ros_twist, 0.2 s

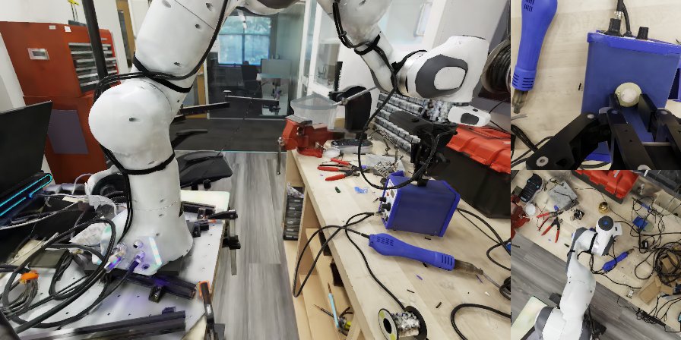R 679 118 154, 0 0 -100, 8 100 0, 26. Camera 209 -479 465, 2 90 -44, 100 -1 3

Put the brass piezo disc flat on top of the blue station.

twist: {linear: {x: 0.008, y: 0.004, z: 0.000}, angular: {x: 0.01, y: -0.02, z: 0.01}}
gripper: {position: 0.005}
